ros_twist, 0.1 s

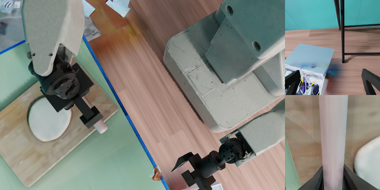R 601 -81 40, 1 0 -100, 99 13 1, 27. L 471 280 -231, 78 6 -62, -2 -99 -13, 89. Base. Camera 537 137 763, -11 -17 -98, -85 53 0

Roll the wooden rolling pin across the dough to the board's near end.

right_twist: {linear: {x: -0.004, y: -0.002, z: 0.001}, angular: {x: 0.00, y: 0.00, z: 0.00}}
right_gripper: {position: 0.012}
left_twist: {linear: {x: 0.000, y: 0.000, z: 0.000}, angular: {x: 0.00, y: 0.00, z: 0.00}}
left_gripper: {position: 0.089}
cmd_vel: {linear: {x: 0.000, y: 0.000}, angular: {z: 0.00}}
